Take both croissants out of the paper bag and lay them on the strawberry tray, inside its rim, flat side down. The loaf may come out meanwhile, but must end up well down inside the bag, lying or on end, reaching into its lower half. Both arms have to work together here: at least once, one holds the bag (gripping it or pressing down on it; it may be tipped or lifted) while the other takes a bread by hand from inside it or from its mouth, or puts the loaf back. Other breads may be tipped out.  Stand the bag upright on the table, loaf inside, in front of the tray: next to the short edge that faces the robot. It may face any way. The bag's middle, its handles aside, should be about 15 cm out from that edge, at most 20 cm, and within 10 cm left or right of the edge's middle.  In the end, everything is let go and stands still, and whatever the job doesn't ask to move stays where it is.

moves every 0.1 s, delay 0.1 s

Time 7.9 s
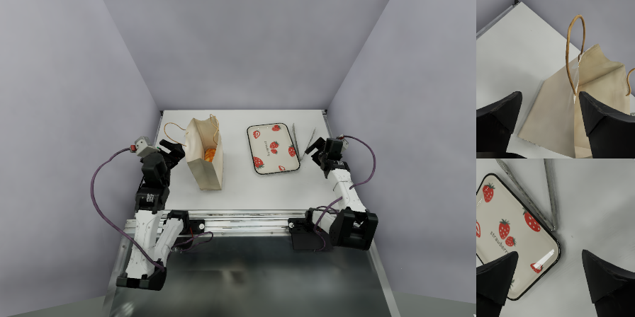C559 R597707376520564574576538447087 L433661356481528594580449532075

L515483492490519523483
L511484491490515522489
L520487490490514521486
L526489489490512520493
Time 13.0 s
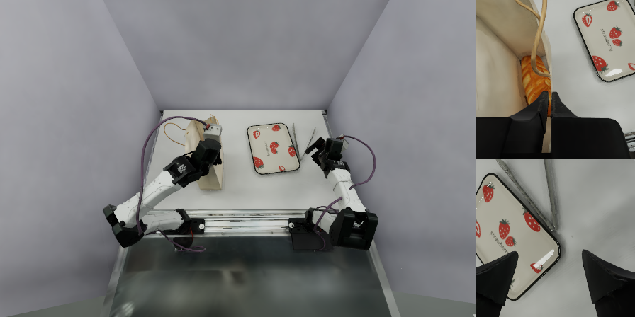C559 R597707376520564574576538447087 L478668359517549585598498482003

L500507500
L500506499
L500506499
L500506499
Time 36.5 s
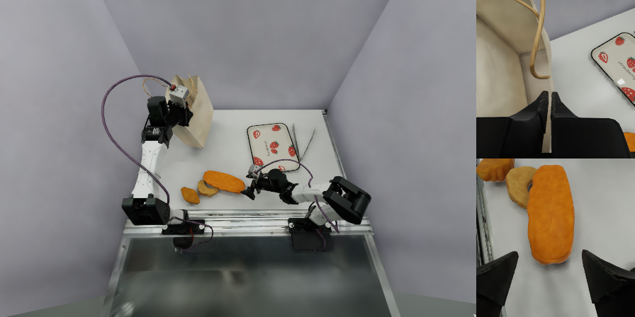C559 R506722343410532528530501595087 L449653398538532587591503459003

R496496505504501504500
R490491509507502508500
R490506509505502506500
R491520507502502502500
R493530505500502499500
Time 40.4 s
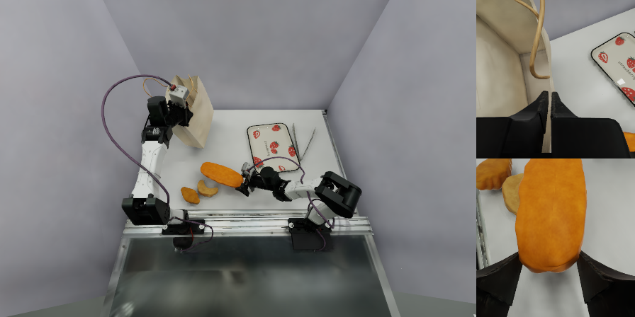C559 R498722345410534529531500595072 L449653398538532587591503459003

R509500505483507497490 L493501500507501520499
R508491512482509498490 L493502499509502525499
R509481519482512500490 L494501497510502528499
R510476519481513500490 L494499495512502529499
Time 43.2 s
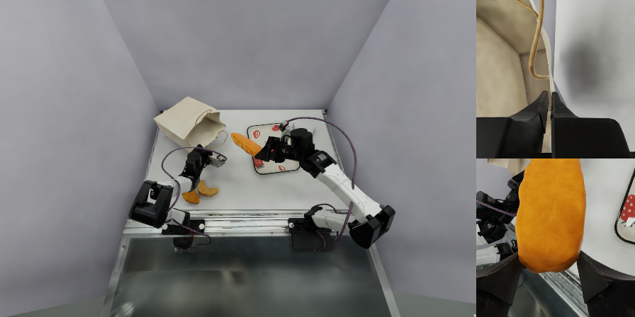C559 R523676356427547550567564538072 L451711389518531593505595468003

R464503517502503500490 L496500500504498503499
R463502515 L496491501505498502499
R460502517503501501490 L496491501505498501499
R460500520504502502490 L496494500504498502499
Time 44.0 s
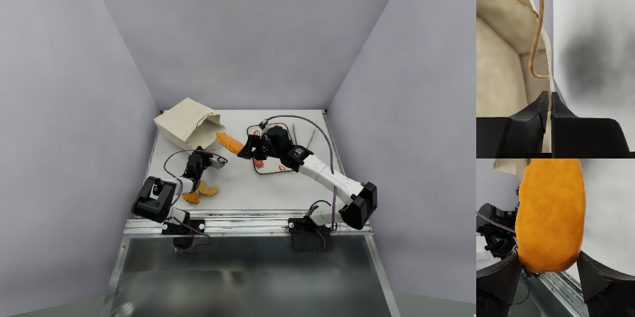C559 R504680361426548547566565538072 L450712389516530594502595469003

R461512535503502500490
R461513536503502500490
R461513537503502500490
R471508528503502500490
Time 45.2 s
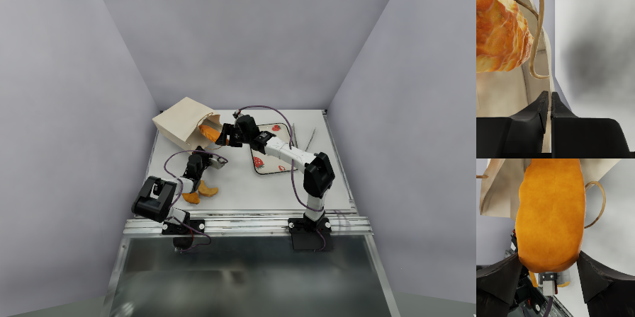C559 R477691385426549547566564538072 L450712389516529594501596470003

R474521523500502497490
R476521520500502497490
R472517523
R475520520
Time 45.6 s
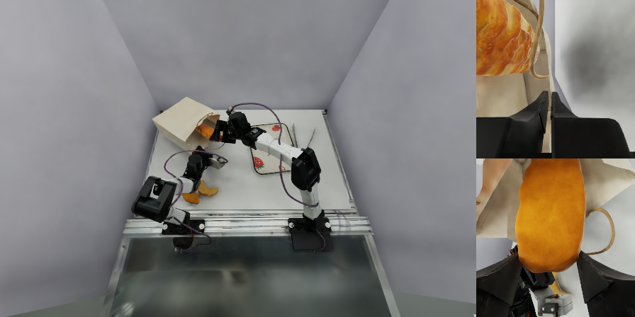C559 R469694393426548547566564538071 L450712389516529594501596470003

R481523515499502496490
R484521511499502496490
R487518509499502497490
R489516507500501497490
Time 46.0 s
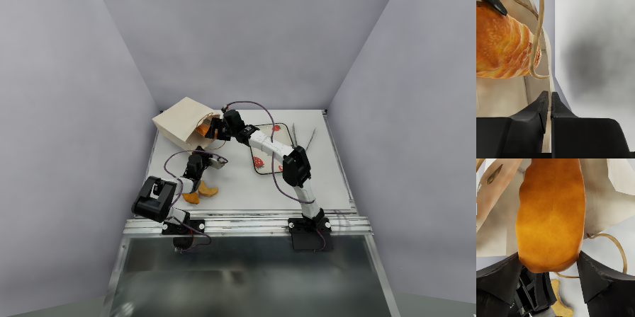C559 R463696398426548548566564538071 L450712389516529594501596470003

R491516505500501497490
R491516505500501497490
R491516505500501497490
R490515506
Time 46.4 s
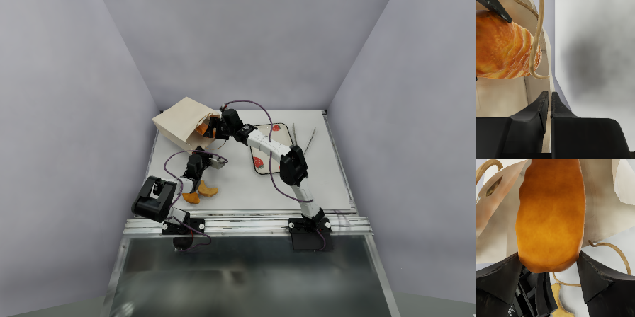C559 R461697400426547548566565539071 L450712389516529594501596470003

R490516506
R492516504500501497490
R495516501500501497490
R496516499499501497516
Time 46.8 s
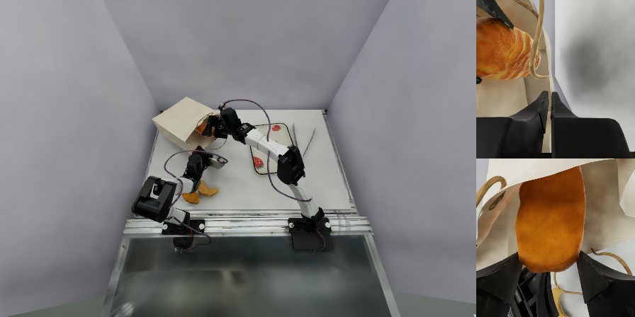C559 R459697402426546548565565539071 L450712389516529594501596470003

R497516499500501497516
R497515499500501497516
R497516499500501497500
R497515499499501497500 L500496501
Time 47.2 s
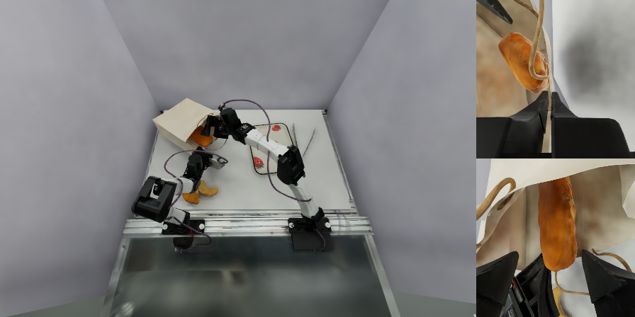C559 R459697402426546548565565539086 L450713389516531594501595469003

R498515500499501497500 L500495501
R499514501499501497500 L500495501
R501510502 L500495501
R502504502 L500496501
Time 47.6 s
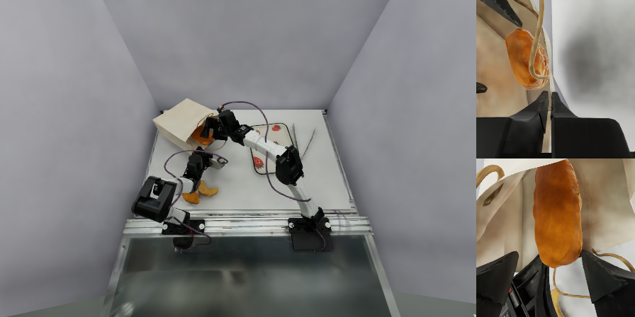C559 R458700401427548548567564538086 L450713389516531594501595469003

R501498500 L500496501
R501497500 L500496501
R501497500 L500496501
R501497500 L500496501
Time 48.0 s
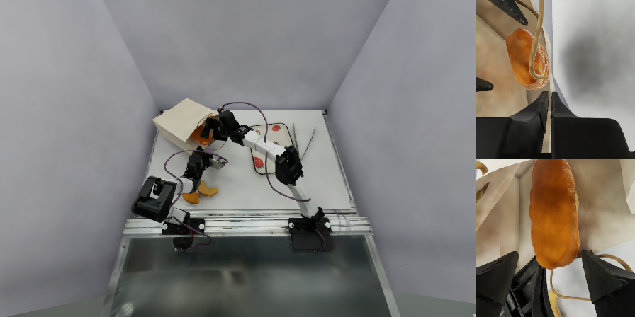C559 R458701402428549549568563538086 L450713389516530594501595469003

R501497500 L500497501
R501497500
R501498500
R501498500
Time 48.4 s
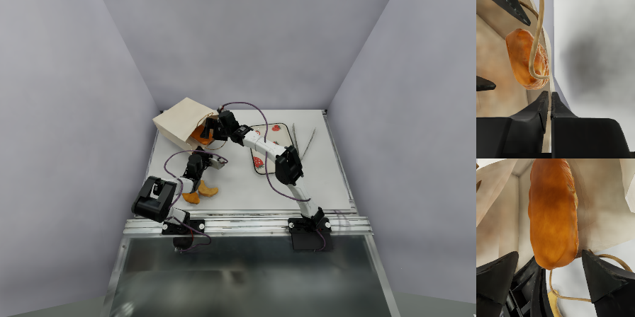C559 R458701402428549549568563538086 L450713389516530594501595470003

R501498500
R501498500
R501497500
R500498500
R500498500
R500498500
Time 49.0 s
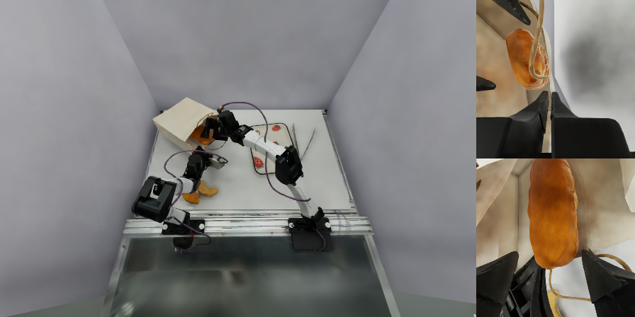C559 R458701401428549549568563538086 L450713389516530594501595470003

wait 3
R506493494501500501500
R511487489502500503500
R528482472501498502500
R542470459501497502500
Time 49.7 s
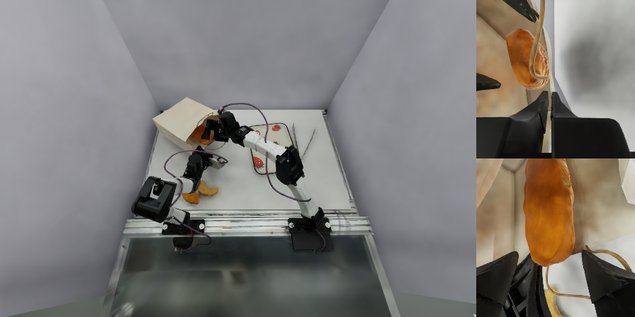C559 R460703399428551548569562537086 L450713389516530594501595470003

R554461462502495503500
R558457472503494504500
R564459497506496506500 L499505495492499495499
R570469515506498505500 L500511490483498490499
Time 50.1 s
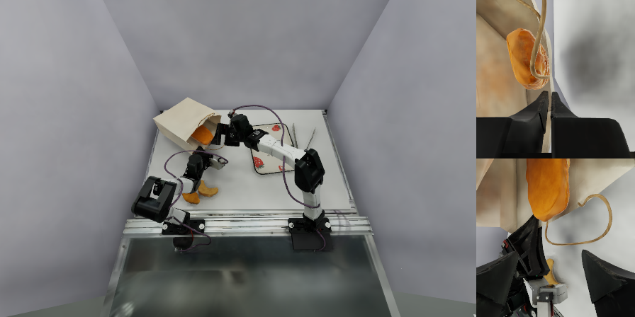C559 R476694388427552545568562539086 L450713389517530594501595470003

R557480519509496504500 L501493492482497483499
R541485515512492504500 L501476497483496478499
R507499497515484504500 L501459501485495475499
R482510482517477504500 L500453502486495473499
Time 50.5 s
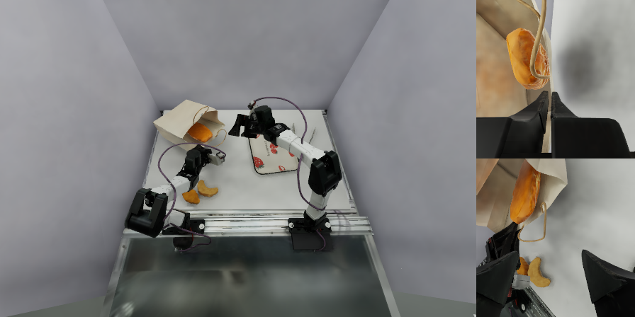C559 R496688396427546550567561542086 L451703388518533593516592464003

R466518471518474504500 L501461500484496473499
R460521467519472504500 L502471498481497473499
R460522466519473505500 L503476497480497472499
R462525467519474505500 L503475497480497471499
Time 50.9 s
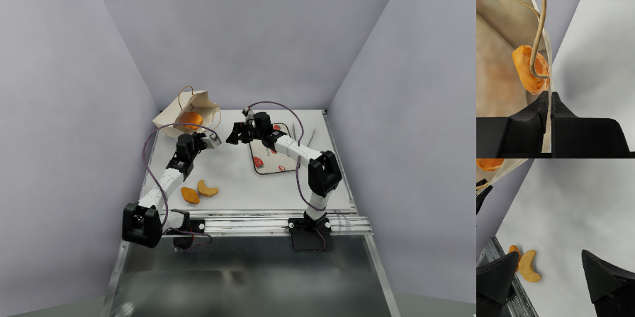C559 R489693389416539538555555563086 L451682391522531593541583463003

R466531466519475505500 L503471498482497471499
R468534463519474505500 L504469501484497471499
R470533459520474506500 L506476502483498472499
R472531456520474507500 L505485502482498472499
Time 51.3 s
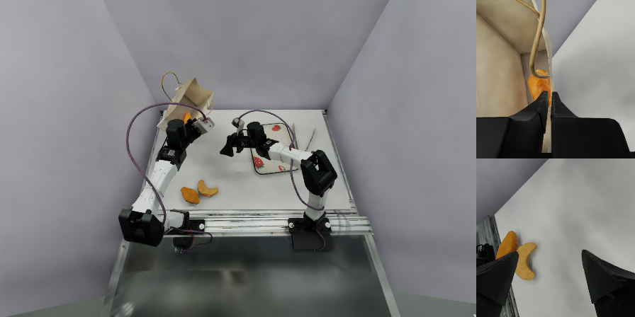C559 R480701380408531524536545582086 L450665393527530592564566460003

R476529453521474507500 L504488503483499473499
R478528451521474508500 L503486504485499473499
R482526450521475509500 L503489505487499475499
R485526448521475509500 L504493505488499477499
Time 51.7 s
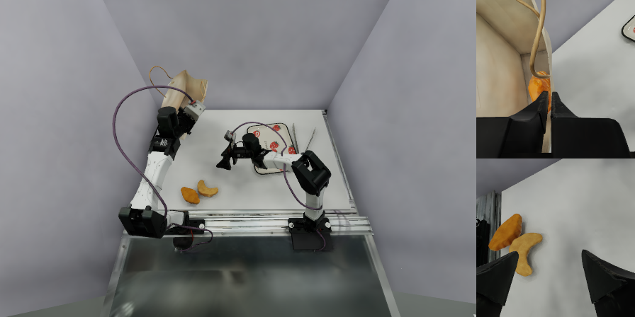C559 R473709368403524507514530594086 L450655395531530590579545459003

R489526446520475510500 L505502503488500479499
R492525444520475510500 L505508503488500481499
R496527444517477509500 L504510503488500481499
R500530444515479507500 L503509504488500482499
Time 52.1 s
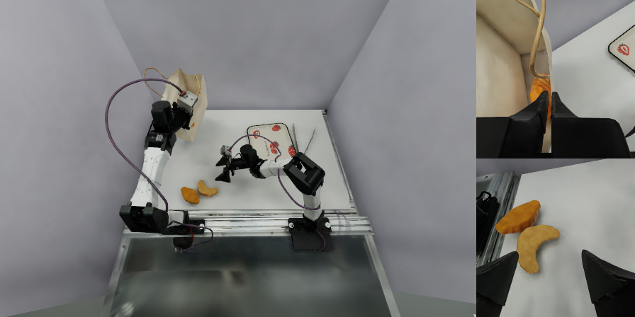C559 R470716354402518489491514599086 L450651396534528590587527459003

R503527453510483505500 L502507504490500483499
R504524461507486503500 L501506505491500484499
R504516475504491502500 L501507504492500488499
R504512484502494502500 L501507504493501490499
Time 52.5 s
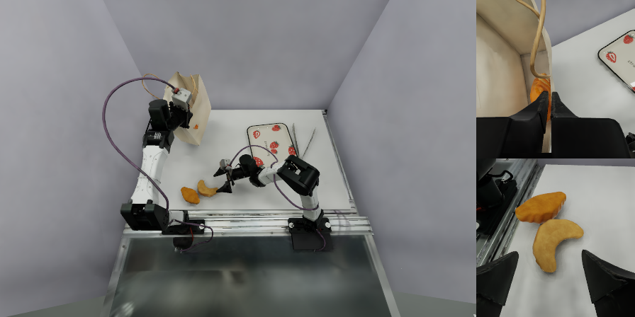C559 R469722342404516476476503597086 L449652396536529589591512460003

R505511488500496501500 L502506504495501493499
R505512489499496500500 L502505503496501495499
R506513488498497498500 L502504503496501497499
R506514489498497498500 L502504503497502497499
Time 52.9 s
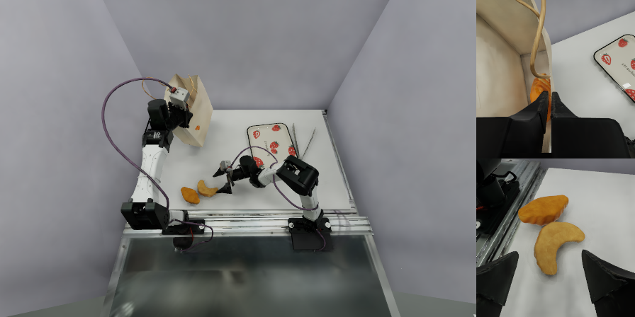C559 R469722341404514475474500597086 L449652397536529589592507460003

R505512490498497498500 L501504503497502498499
R502508493 L501505503497502498499
R500502496 L501504502497501499499
R500499498 L501503500
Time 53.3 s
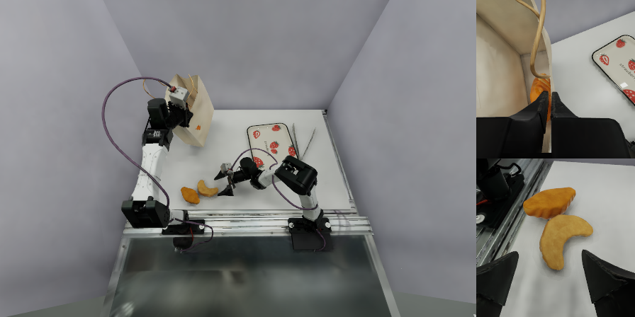C559 R470725339405515472472502596086 L449652398538529588591505459003

L501502498
L500501498
hold
hold
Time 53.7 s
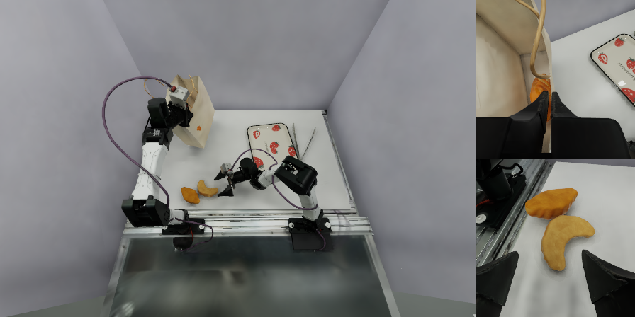C559 R470725338405515471471502596086 L450653398538531587591503459003

hold
hold
hold
R497501501500500500495
R494503501501500501495
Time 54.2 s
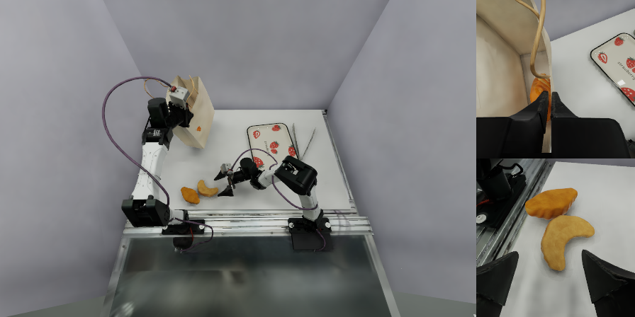C559 R470725338405515471471502596086 L450653397538531587591503459003

R489508501501499501486
R484514502501499502490
R481518503501499502489
R480517504502499503495
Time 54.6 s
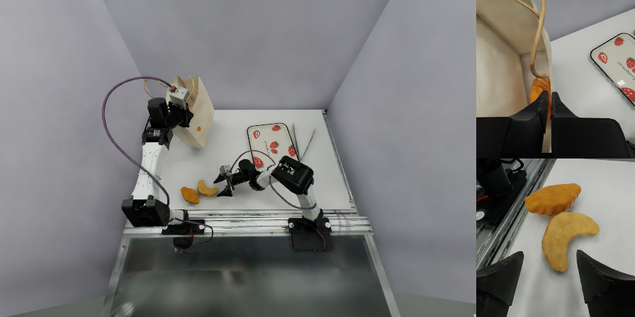C559 R469730337406516470470503595072 L450653397538531587591503459003

R483514504502500503500
R485512504502500502500
R488508504
R489506505
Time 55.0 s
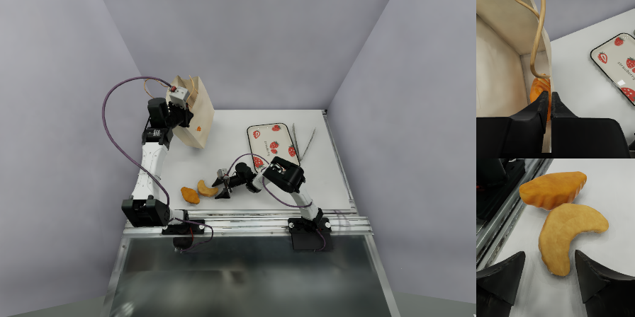C559 R466737336407516468468504595068 L450653397538531587591503459003

R491501506502502502500
R492498507502502502500
R492495508502502502460
R492494508502502502460
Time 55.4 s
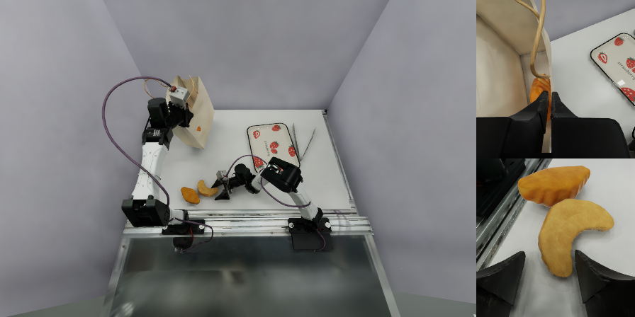C559 R466739335407516467467504594062 L450653397538531587591503459003

R492495508502502502460
R493495508502502502465
R494496507501502502466
R497499505501502501466
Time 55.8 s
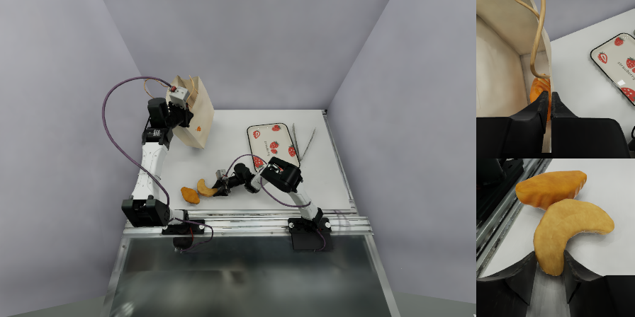C559 R464738336407515468468502595035 L450653397538531587591503459003

R499500502500501500466
R501499500498501497490
R503497498496500495490
R502476498497500497490
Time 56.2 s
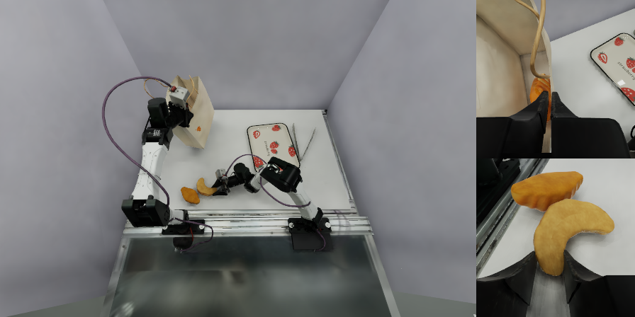C559 R464738337406516469469502595035 L450653397538531587591503459003

R501454499499500499490
R499445500501500502490
R498443501502500504490
R499463500501500503490
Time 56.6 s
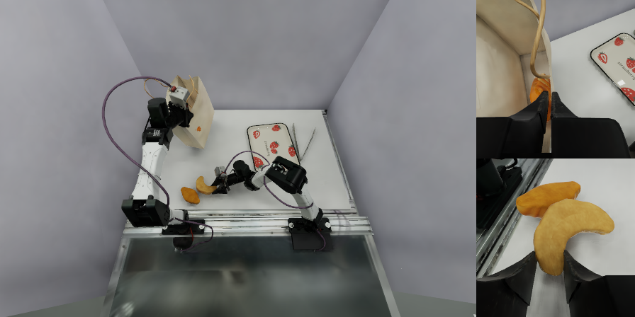C559 R463730338406516470469502595035 L450653397538531587591503459003

R501483498
R503493497
R503493497
R502492497
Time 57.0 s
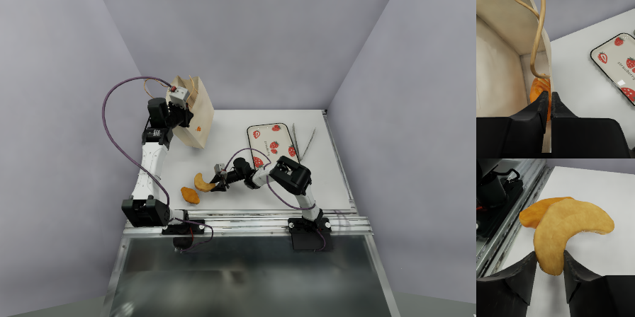C559 R463725338406514470470500595035 L450653397538531587591503459003

R502491497
R502491498
R501491498
R501494498
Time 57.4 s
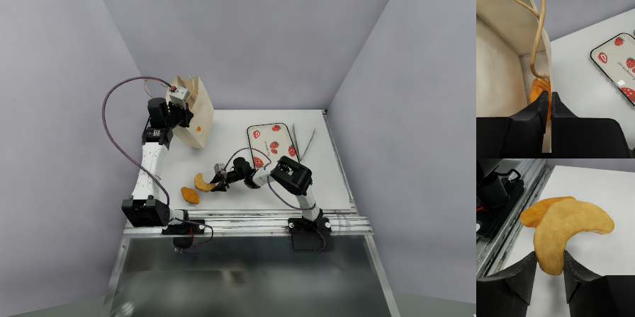C559 R463724338406515470470501595035 L450653397538531587591503459003

R501499498
R501503499
R501503499
R501503499
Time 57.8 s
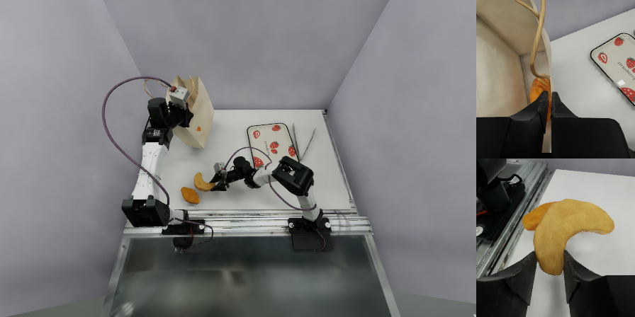C559 R463722338406514470470501595035 L450653397538531587591503459003

R501503500
R501503500
R501503500
R501503499
R501503499
R501502500
R501502500
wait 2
R514520505501501486490
R527538510502503472490
R539530524508507465490
R544509537514509464490
R552485552521510467490
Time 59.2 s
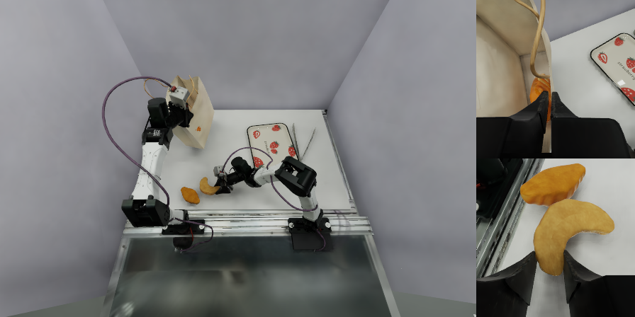C559 R470732338411536471472508596035 L450653397538531587591503459003

R560474558525510468490
R571480554525509467490
R579490549524508465490
R585495546523507463490
